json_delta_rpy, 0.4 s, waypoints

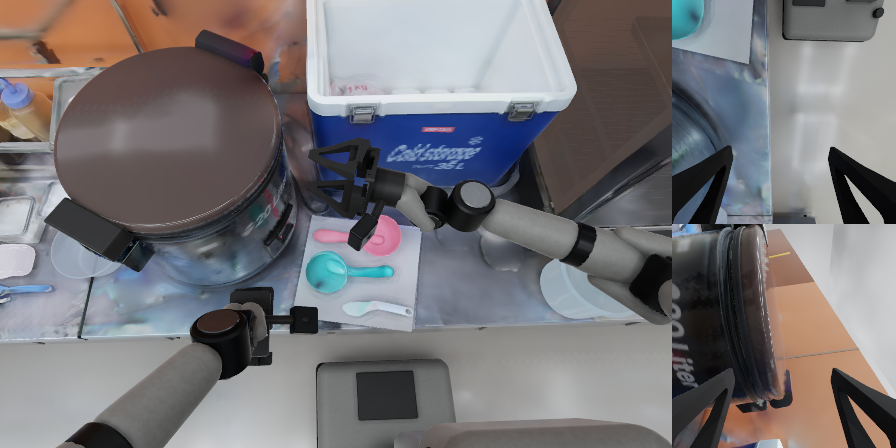R 411 196 375, 26 97 4, 11 -7 99, 78. L 202 311 181, 0 1 -100, -100 0 0, 79. Camera 94 183 900, 40 -2 -92, -4 -100 1

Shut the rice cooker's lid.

{"right": {"position": {"x": -1.4, "y": -16.4, "z": -5.8}, "rotation": {"roll": -1.0, "pitch": 1.5, "yaw": -0.3}, "grip": 0.89}, "left": {"position": {"x": -0.1, "y": 0.2, "z": -0.1}, "rotation": {"roll": 0.0, "pitch": 0.0, "yaw": -0.2}, "grip": 0.89}}
